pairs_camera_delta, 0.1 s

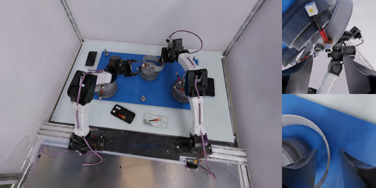R 161 -244 1127, -41 -19 89, 91 -8 40, 42. L -15 -184 1028, 74 -29 60, -15 -95 -27, 58. Camera 937, -1 -47 -88

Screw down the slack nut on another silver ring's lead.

R: position x=-1 y=-5 z=-6 rotation rx=+0.8 ry=+0.0 rz=+0.1 grip=+1 | L: position x=+0 y=+0 z=+0 grip=+1
